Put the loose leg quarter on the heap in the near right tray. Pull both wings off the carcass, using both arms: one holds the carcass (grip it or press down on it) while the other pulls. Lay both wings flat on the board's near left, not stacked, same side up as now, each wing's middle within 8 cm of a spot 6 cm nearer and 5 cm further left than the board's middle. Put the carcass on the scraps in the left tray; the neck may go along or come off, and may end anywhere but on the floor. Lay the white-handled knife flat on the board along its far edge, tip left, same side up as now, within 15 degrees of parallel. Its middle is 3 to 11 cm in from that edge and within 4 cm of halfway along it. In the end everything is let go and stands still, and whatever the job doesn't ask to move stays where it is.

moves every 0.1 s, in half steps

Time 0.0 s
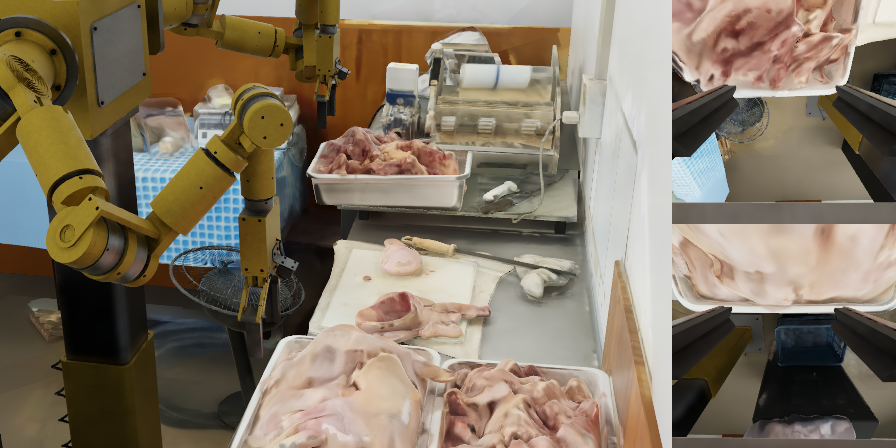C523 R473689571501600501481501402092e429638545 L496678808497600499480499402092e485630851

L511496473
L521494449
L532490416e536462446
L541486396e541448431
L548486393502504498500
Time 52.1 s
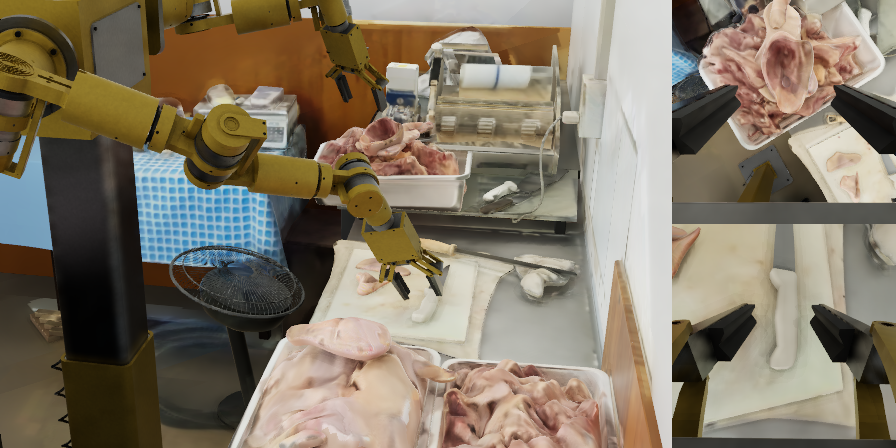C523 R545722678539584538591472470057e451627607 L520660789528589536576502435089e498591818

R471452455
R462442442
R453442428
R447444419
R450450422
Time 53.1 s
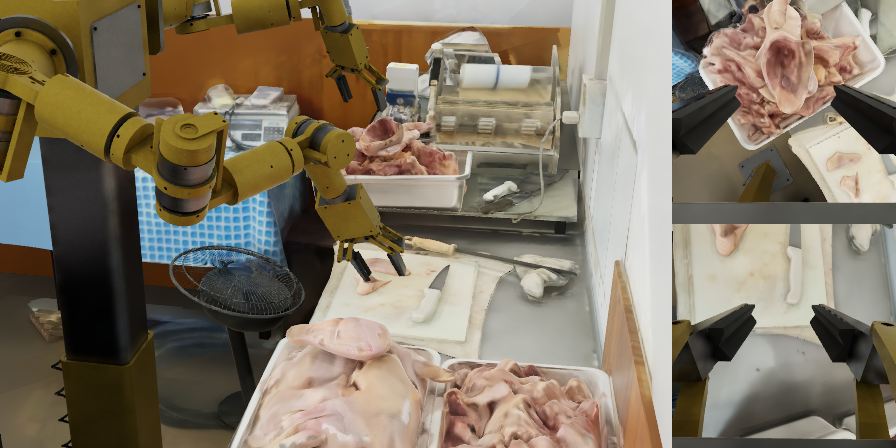C523 R525700654539584538591470472057e447623565 L520660789528589536576502435089e498591818

hold
hold
hold
hold
hold
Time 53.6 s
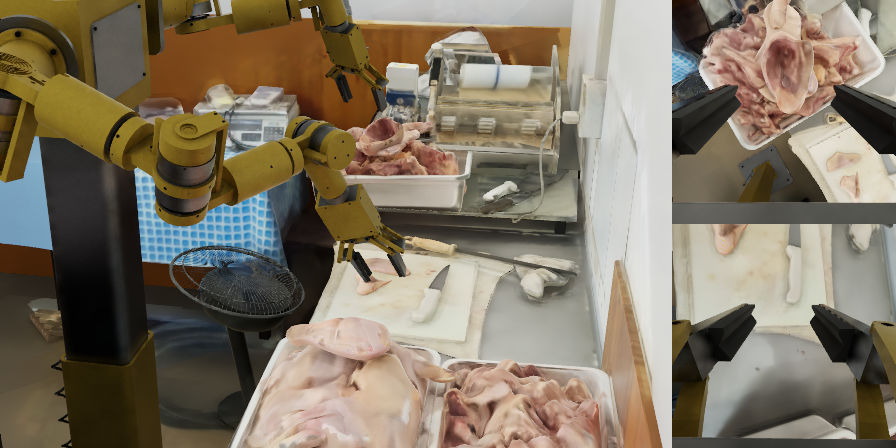C523 R525700654539584538591470472057e447623565 L520660789528589536576502435089e498591818

hold
hold
hold
hold
hold
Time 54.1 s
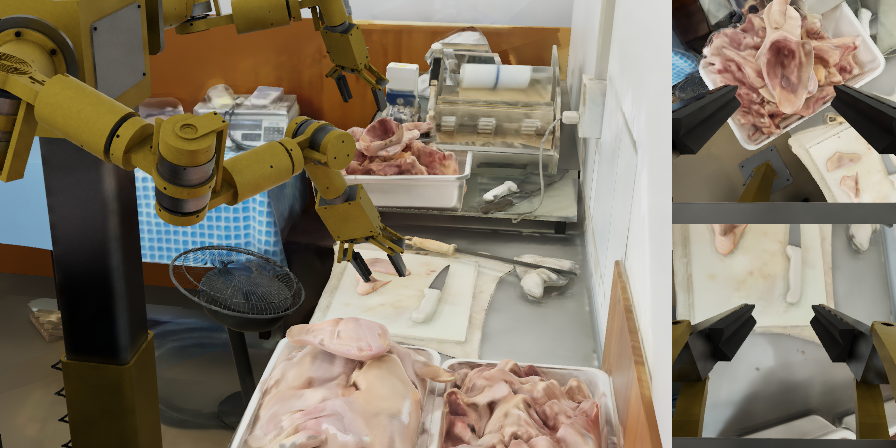C523 R525700654539584538591470472057e447623565 L520660789528589536576502435089e498591818

hold
hold
hold
hold
hold
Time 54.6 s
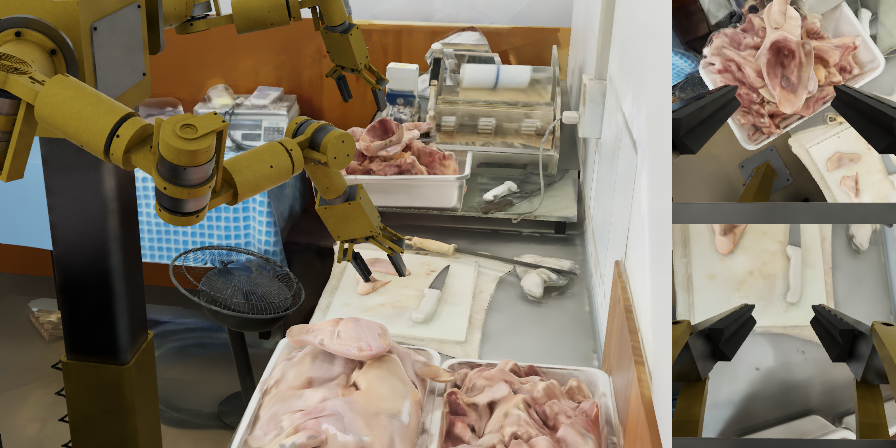C523 R525700654539584538591470472057e447623565 L520660789528589536576502435089e498591818

done
